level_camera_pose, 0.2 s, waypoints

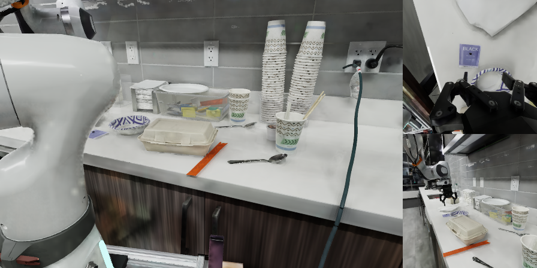R -372 235 823, 10 99 2, 40 -6 92, 82. Camera 332, 0 38 92, 100 0 0
R407559456510599502540494592082

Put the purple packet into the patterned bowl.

R398567451500600501546500589083
